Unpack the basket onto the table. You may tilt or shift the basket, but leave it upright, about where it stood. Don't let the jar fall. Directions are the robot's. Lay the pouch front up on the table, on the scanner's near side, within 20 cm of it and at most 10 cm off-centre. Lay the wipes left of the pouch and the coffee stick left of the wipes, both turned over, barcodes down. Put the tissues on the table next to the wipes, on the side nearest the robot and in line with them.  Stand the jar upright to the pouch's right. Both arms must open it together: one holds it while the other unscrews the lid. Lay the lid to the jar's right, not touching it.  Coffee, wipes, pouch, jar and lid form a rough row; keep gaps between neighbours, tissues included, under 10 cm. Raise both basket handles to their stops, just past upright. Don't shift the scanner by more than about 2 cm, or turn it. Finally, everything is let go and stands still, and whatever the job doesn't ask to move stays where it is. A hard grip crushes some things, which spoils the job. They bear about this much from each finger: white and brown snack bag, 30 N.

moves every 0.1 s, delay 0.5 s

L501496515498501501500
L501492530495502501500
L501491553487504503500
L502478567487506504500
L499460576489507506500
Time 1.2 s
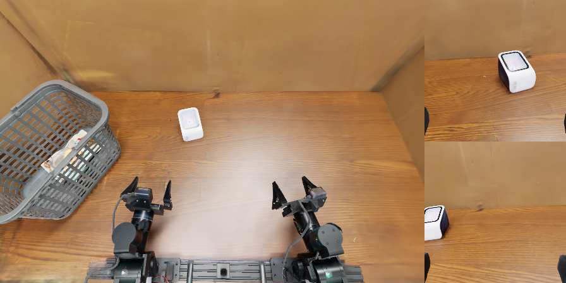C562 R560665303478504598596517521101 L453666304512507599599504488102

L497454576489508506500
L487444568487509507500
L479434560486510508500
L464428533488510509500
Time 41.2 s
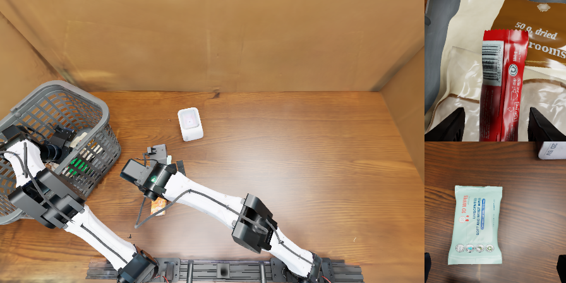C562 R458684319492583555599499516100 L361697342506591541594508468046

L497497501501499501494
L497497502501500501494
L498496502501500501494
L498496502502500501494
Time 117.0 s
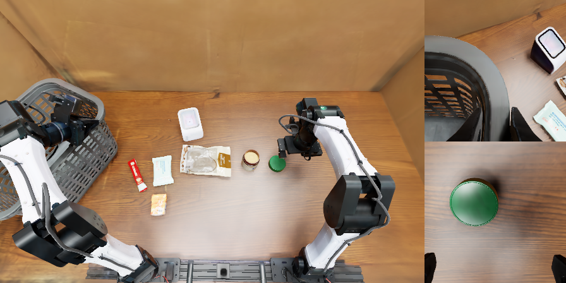C562 R574685331500600499600500502092 L408642345539558571588498453021

hold
hold
hold
hold
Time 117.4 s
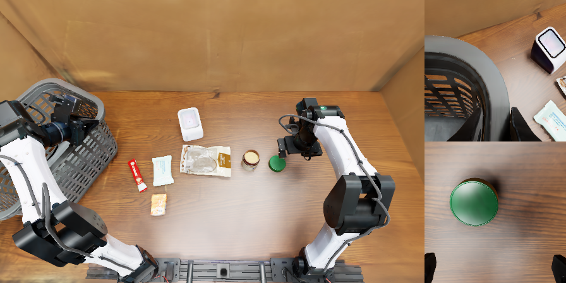C562 R574685331500600499600500502092 L408642345539558571588498453020

hold
hold
L501500499499500500507
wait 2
L499500499499499501507
hold
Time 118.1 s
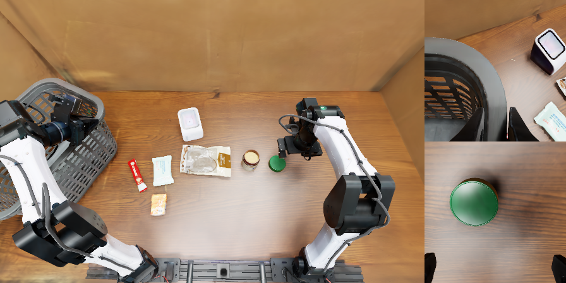C562 R574685331500600499600500502092 L408641345540557572588499452018

L499501499499499501519
L499501499499500501519
L500500499499500501510
hold
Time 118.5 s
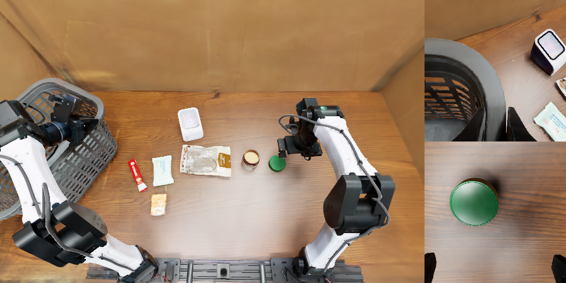C562 R574685331500600499600500502092 L409641345540557572588499452016

hold
hold
hold
L501499501
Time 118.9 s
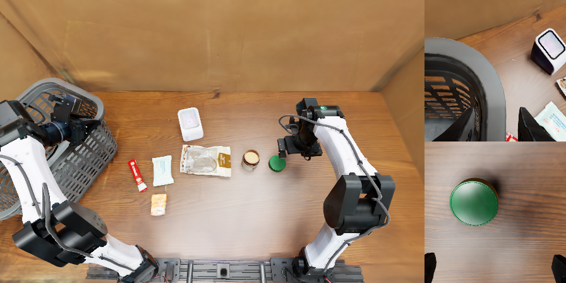C562 R574685331500600499600500502092 L408642345540557572588498453033

L502500502
L502500502
L503500503
L503500503
